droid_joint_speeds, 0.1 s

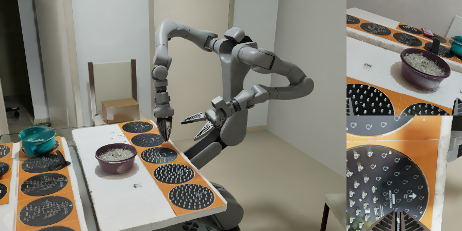R joints 29 -3 -125 -90 -83 41 -18, 436 129 115, 0 28 -96, -100 4 1, 4. L joints 155 0 -14 -167 -33 28 7, 364 264 204, 93 0 -37, 12 -95 29, 119. Camera 977 1675 840, -33 -88 -34, -94 35 0

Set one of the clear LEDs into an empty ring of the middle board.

[0.00, -0.02, -0.01, -0.02, -0.01, -0.03, -0.01, 1.00, 0.00, 0.00, 0.00, 0.00, 0.00, 0.00, 0.00, 0.01]
